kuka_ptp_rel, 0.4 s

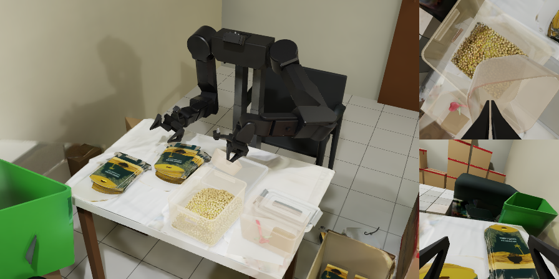R joints 8 0 9 -115 22 -10 24, 414 -188 203, 99 -15 -5, -13 -95 28, 99. L joints 60 -42 -55 90 65 -19 -78, 515 190 256, 31 -27 -91, -82 -55 -11, 2. Camera 1718 748 1263, -73 -39 -56, -47 88 0

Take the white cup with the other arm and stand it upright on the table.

R: PTP_REL {A1 2.11, A2 -1.32, A3 5.28, A4 1.50, A5 10.90, A6 -6.15, A7 -7.28}
L: PTP_REL {A1 0.11, A2 3.22, A3 -2.25, A4 5.24, A5 4.23, A6 16.65, A7 2.38}
L: GRIP(0.0)
